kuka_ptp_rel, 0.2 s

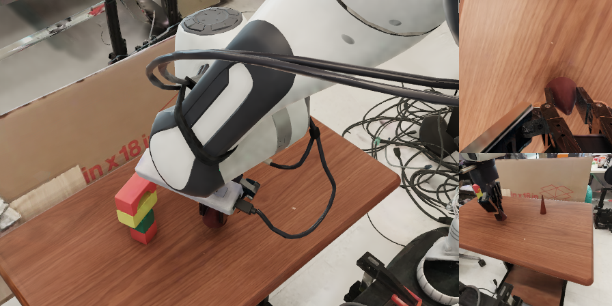R joints 12 24 -9 -127 6 152 64, 553 28 41, 2 0 -100, 91 42 2, 30. Camera 116 355 730, 54 -44 -72, -63 -77 0

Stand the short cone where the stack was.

PTP_REL {A1 -0.28, A2 1.05, A3 -0.01, A4 1.06, A5 0.29, A6 -0.03, A7 -0.46}
GRIP(0.2)
